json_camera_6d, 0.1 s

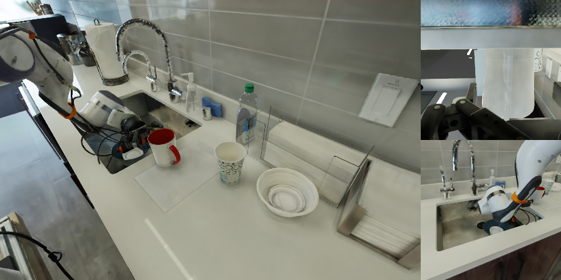R -203 8 733, 69 42 -59, 73 -45 52, 88. Camera 497, -4 -79 -62
{"arm": {"position": [-0.203, 0.008, 0.733], "rotation": [0.046, 0.787, 0.615, 0.727, -0.449, 0.520], "gripper": 0.088}}

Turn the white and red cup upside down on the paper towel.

{"arm": {"position": [-0.196, 0.013, 0.727], "rotation": [0.041, 0.787, 0.616, 0.726, -0.447, 0.523], "gripper": 0.088}}
